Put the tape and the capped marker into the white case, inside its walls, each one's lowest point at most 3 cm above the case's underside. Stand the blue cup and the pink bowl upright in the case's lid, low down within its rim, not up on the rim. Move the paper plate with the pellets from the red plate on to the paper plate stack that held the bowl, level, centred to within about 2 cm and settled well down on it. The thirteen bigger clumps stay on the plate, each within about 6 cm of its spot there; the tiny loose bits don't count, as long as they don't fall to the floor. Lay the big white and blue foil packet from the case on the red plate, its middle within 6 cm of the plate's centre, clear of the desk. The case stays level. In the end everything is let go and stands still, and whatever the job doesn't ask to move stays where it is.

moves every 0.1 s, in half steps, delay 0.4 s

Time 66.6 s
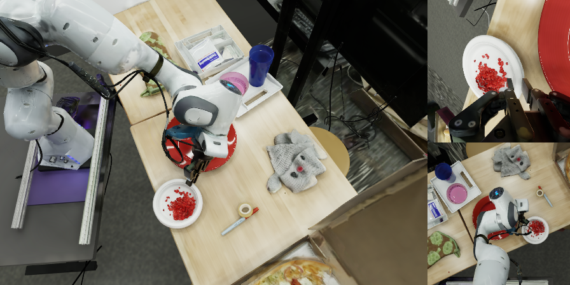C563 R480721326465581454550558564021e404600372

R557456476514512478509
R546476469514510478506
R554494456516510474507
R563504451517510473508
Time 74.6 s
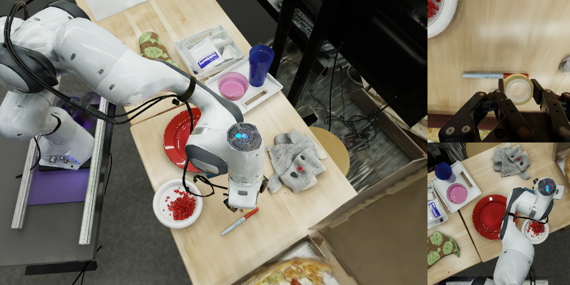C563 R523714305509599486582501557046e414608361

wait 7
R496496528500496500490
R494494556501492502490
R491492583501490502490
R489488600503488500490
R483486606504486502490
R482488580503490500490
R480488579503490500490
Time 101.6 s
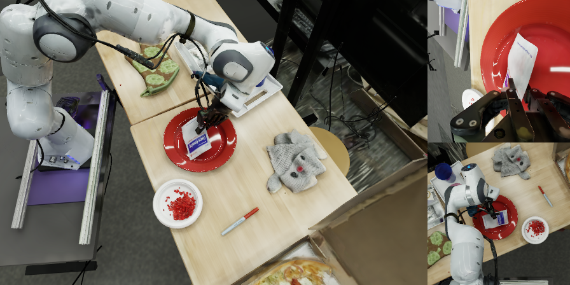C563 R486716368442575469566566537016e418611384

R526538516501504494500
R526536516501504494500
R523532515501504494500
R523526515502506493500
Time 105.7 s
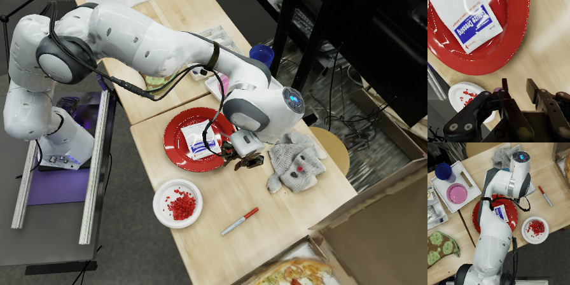C563 R512713333465594495590532471035e425617371

R503502423498548477500
R504502428498548477500
R499502451500536483500
R499502458499530486500
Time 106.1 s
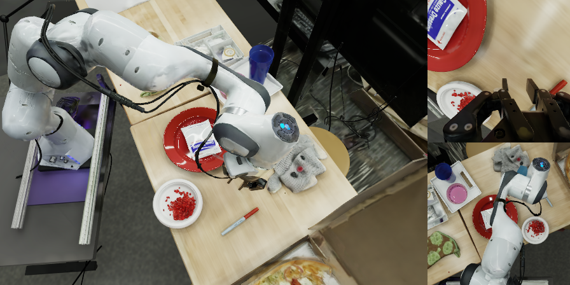C563 R515714318478598499584518448035e424616366

R498504467501526487500
R500504470501526487500
R499504471502522489500
R494504482502516493500
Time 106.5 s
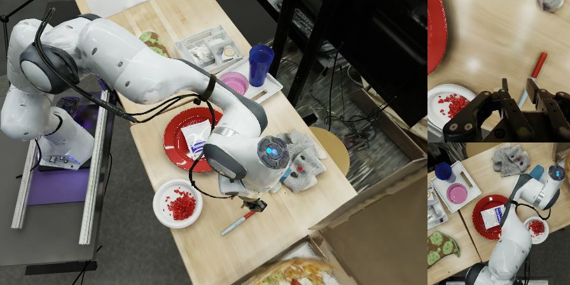C563 R517714306488599500573509432035e423616363

R495506486501514494500
R495506489501512494500
R496508491501512494500
R495508489502510496500
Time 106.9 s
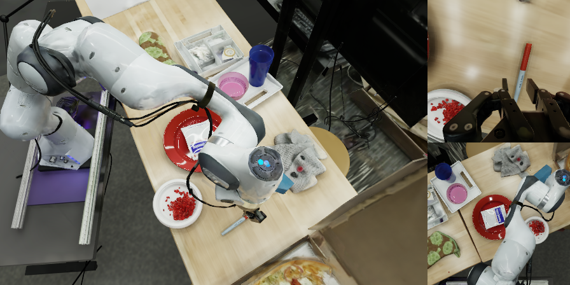C563 R518714301494600500565504424035e423616362

R495508486502510496500
R495508486502510496500
R495508489502508496500
R495508496502506499500
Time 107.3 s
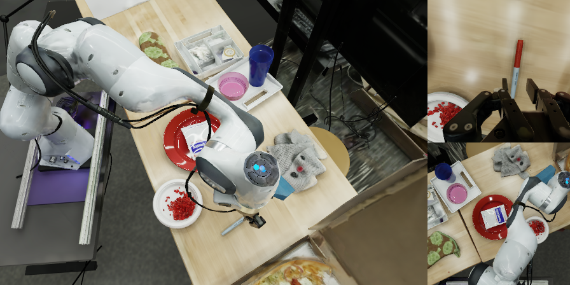C563 R519714298497600500561501421035e422616361

R494508502
R494508505
R494508505
R494508505
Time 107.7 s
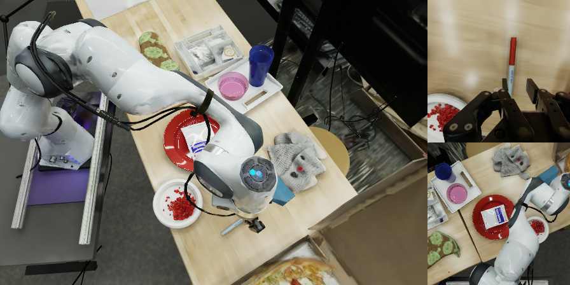C563 R519714296499600500558500418035e422616360

R495508504
R496506505
R500504503
hold
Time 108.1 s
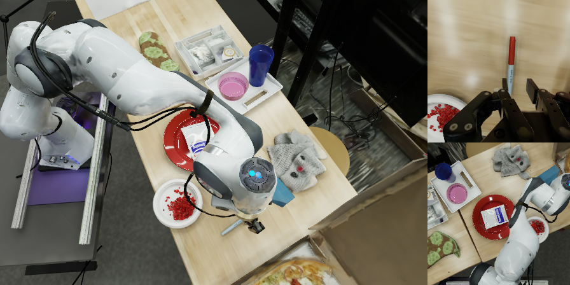C563 R519714296499600500557500418035e422616360

hold
hold
hold
hold
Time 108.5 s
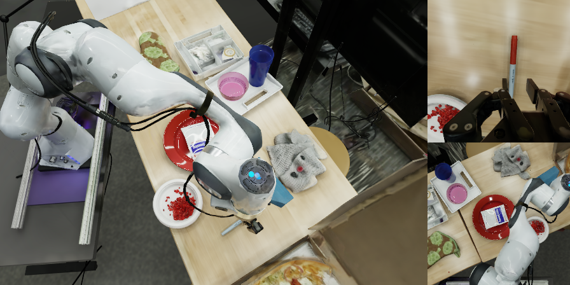C563 R518715296499600500557501418035e422616360

hold
hold
hold
R501504502
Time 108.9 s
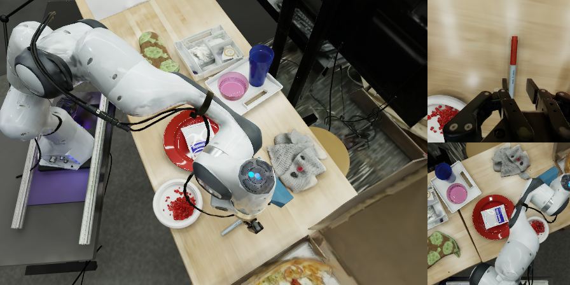C563 R518716296499600500557501418035e422616360

R500512500
R500528500
R499540498
R500552497
R499558496
R499556496
R499552496
R500540497
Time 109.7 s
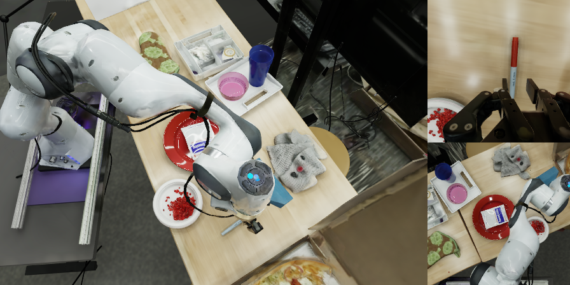C563 R518718297500600501556501417035e423616360

R500530497
R500520497
R499514496
R498508497
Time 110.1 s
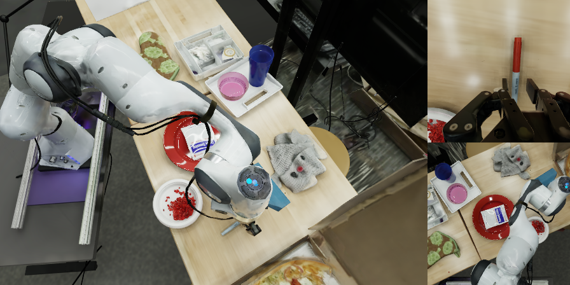C563 R518726297499600500556501417035e425619359

R498506497
R499506498
R499506498
R499506498500496500465
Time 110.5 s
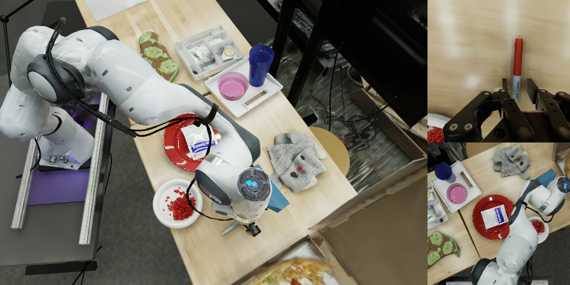C563 R519728297499600500555501417035e426620359

R499506498499498498465
R499504498499498498469
R499502498500500500479
R500500500500500500489
R498500501500500500489
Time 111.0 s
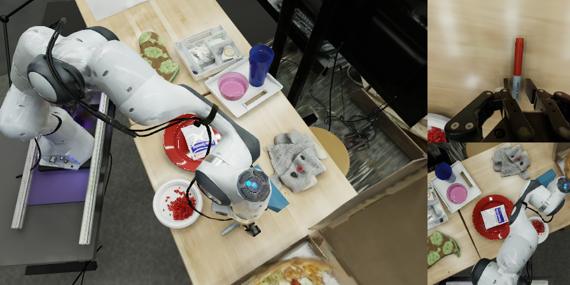C563 R518729297499600500556501417026e426620359

R498500501500500500489
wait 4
R498474501
R498448501
R498414501
R498384501
R494400505
R491428504
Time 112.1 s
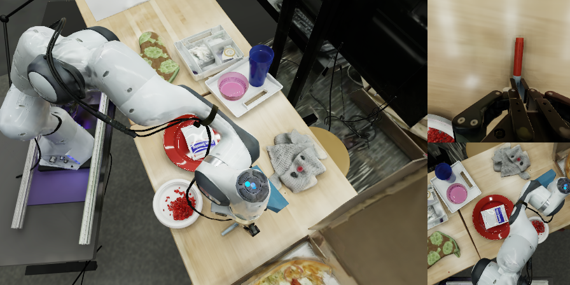C563 R519728296500600500557500418011e425619359

R488462504499500508490
R487484502499500508490
R488490501497500510490
R487490499497500510490
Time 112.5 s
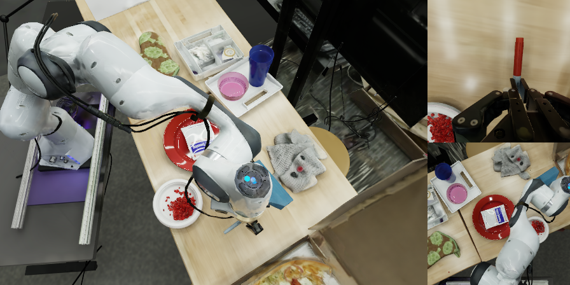C563 R520716296504600501557499418011e423616360

R492490499498502507490
R497490500
R500492497
R502494499
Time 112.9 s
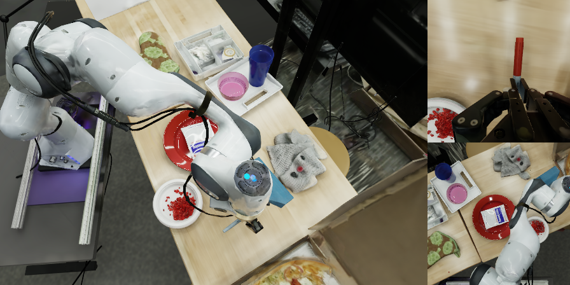C563 R519715296501600501557500418011e422615360

hold
hold
hold
hold
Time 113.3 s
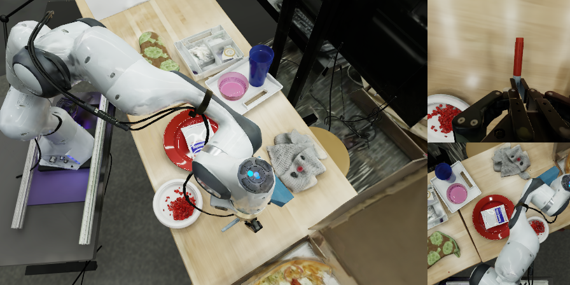C563 R518714296500600500557500418011e422615360

R494502526500494500490
R489500553500488500490
R483498579500482500490
R477494598502478499490
R472490604502476496490
R474490580501482494490
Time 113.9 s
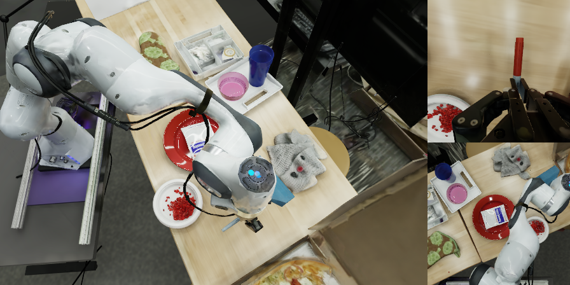C563 R519714297499600500557500418011e422615361

R473492579502482493490
R473494582501480492490
R473496592501478492490
R476496579501480492490
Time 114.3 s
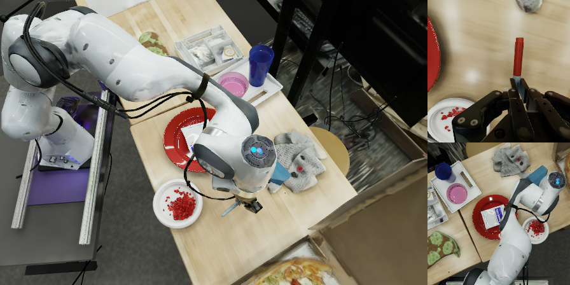C563 R517713312496600500565502424011e418611365

R475494585501478492490
R475494588501478492490
R473494596501476492490
R477494581502480493490
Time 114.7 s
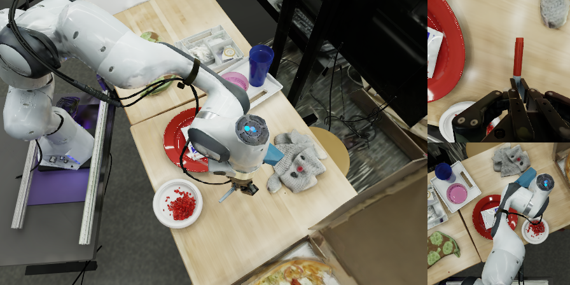C563 R515713321496600500570502428011e414607368

R477492584502480493490
R477492584501480492490
R478492593501478492490
R480494579501482492490
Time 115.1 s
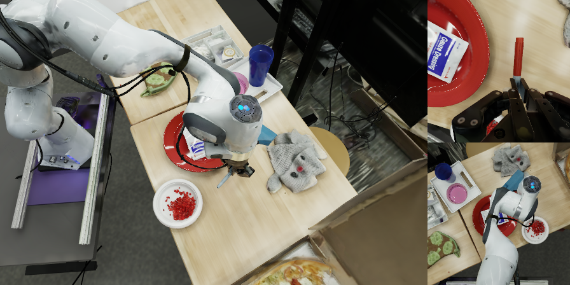C563 R512712335496600500577503437011e408603371

R478494583501482492490
R478494585501482492490
R477492594501480492490
R480492579501484492490
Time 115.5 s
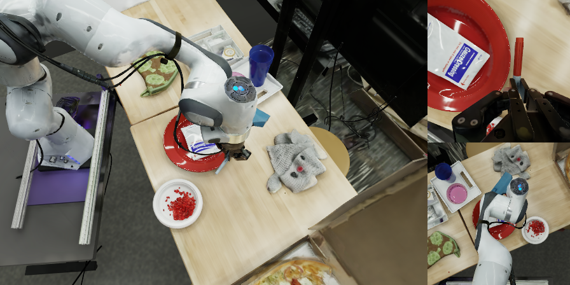C563 R509711347496600500583503444011e404600373

R480492581501482492490
R480492584501482492490
R478492593502480493490
R482494577502482493490
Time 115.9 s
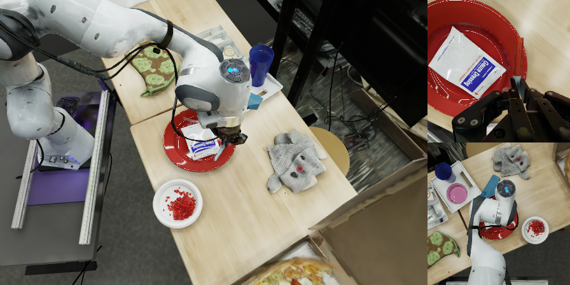C563 R507711359496600499588503452011e400598375

R482494580502482493490
R481494583501482492490
R478492593501480492490
R480492579501482492490
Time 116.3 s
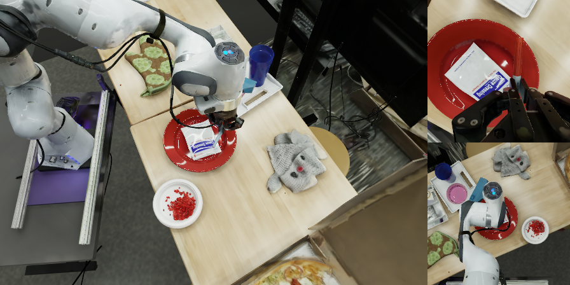C563 R505710369496600499591503459011e397597376

R480492581502482493490
R481492583502482493490
R480494591502480493490
R484494576502482493490
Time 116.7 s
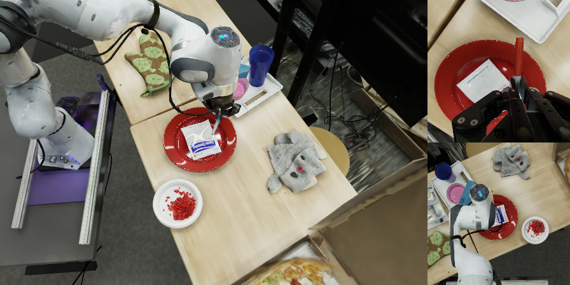C563 R503710381496600499594503467011e395596377

R480494579502482493490
R480494581502482493490
R479492590502480493490
R481494576502482493490
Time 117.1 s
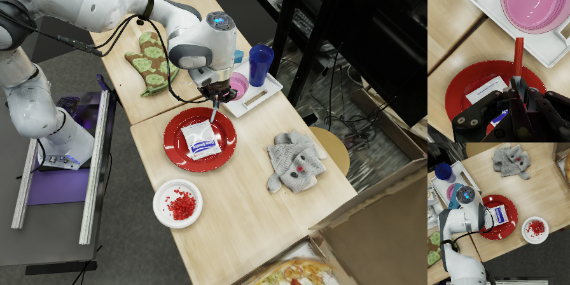C563 R500709395497600499597503477011e393596379

R480492579502482493490
R483492582504482495490
R482492590504480495490
R487492577504482495490
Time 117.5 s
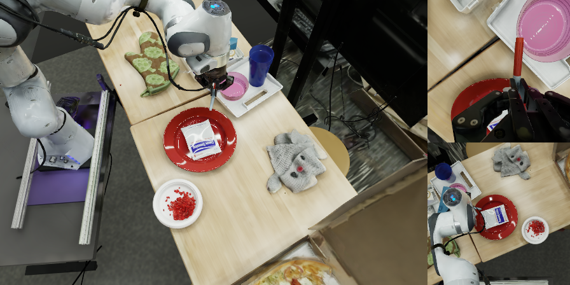C563 R497708407497600499599503486011e392595381

R489490580504482495490
R490490584504482495490
R489490594502480496490
R493494579502482496490
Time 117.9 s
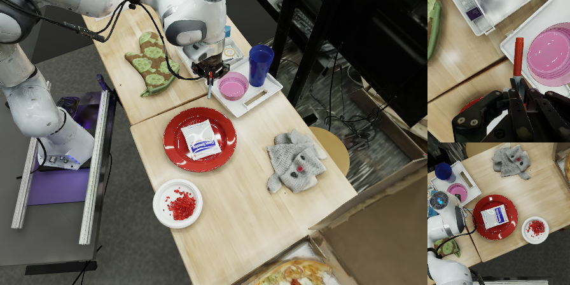C563 R494708418497600499600502494011e391595383

R493496582500482497490
R494500584500480497490
R491500593502478499490
R494500581500482500490
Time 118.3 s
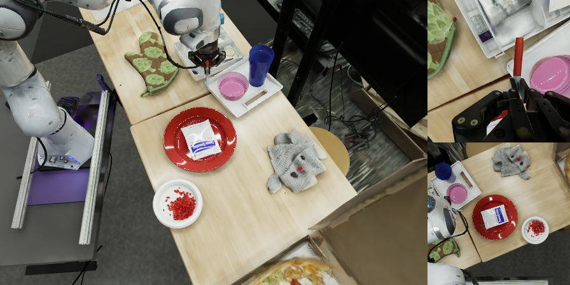C563 R492706430499600500600501503011e391596385

R494500584500480500490
R494502586500480500490
R492502595500476500490
R494502576500480500490
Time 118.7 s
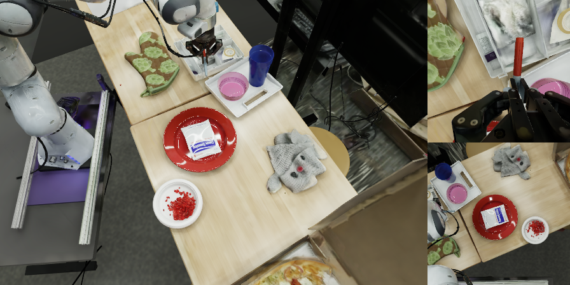C563 R490706440500600500599500510011e391596388

R495526565500482500490
R499544550500486500490
R504548539501488502490
R508552531502490499490
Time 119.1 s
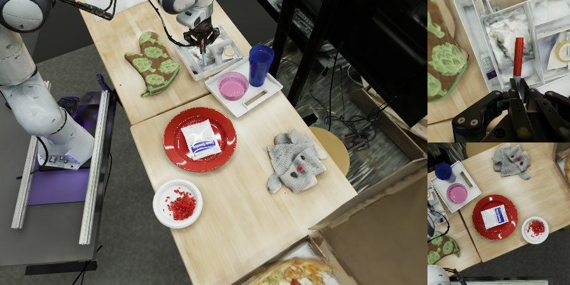C563 R487705454500600500598500520011e393598392

R513550525503492498490
R514544519505494496490
R512538516505494496490
R511532515505494496490
